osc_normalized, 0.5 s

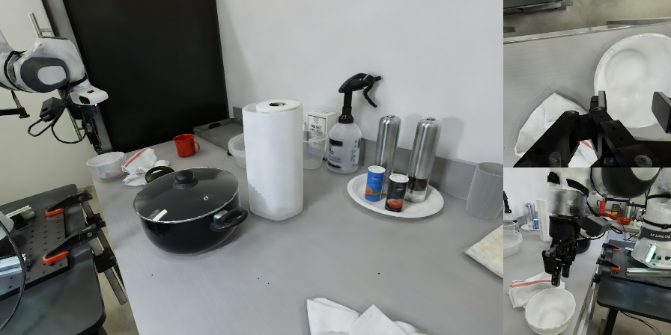R 292 312 139, 2 17 -98, 13 98 17, 49. Camera 248 -681 409, 51 74 -44, 80 -60 -9

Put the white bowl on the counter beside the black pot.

[-0.006, -0.143, -0.172, 0.000, 0.000, 0.000, -0.11]
